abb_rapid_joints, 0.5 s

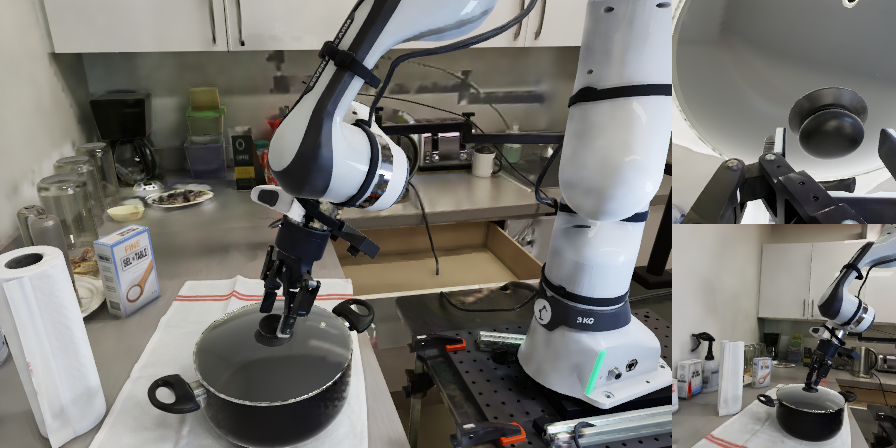R joints -42 3 36 -154 65 172 -88, 80 453 367, -13 37 -92, -95 -33 0, 68. Camera -520 463 795, 90 -16 -41, -18 -98 0
MoveAbsJ [-42.2,2.7,36.0,-153.6,64.5,171.6,-88.4], vmax, fine, tool0;
g_MoveTo 67.5;

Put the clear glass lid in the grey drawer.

MoveAbsJ [-42.1,3.6,35.9,-153.3,64.7,172.4,-88.8], vmax, fine, tool0;
g_MoveTo 68.1;
